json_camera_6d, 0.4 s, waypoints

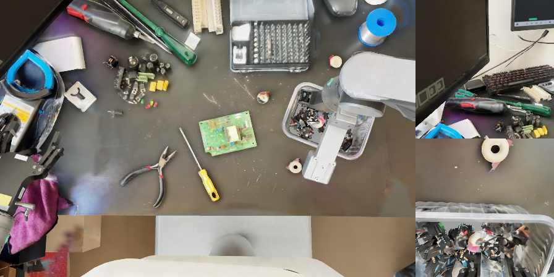R 207 -64 838, -2 1 100, -95 -31 -2, 28. L -292 -6 727, 26 -88 38, 96 25 -8, 70. Camera 855, -6 -15 -99
{"right": {"position": [0.207, -0.064, 0.838], "rotation": [-0.309, 0.951, -0.015, -0.951, -0.309, -0.019], "gripper": 0.028}, "left": {"position": [-0.292, -0.006, 0.727], "rotation": [0.025, -0.392, -0.920, 0.964, 0.252, -0.081], "gripper": 0.070}}

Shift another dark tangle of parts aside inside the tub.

{"right": {"position": [0.208, -0.065, 0.840], "rotation": [-0.310, 0.951, -0.012, -0.951, -0.310, -0.019], "gripper": 0.007}, "left": {"position": [-0.292, -0.006, 0.727], "rotation": [0.025, -0.392, -0.920, 0.964, 0.252, -0.081], "gripper": 0.070}}
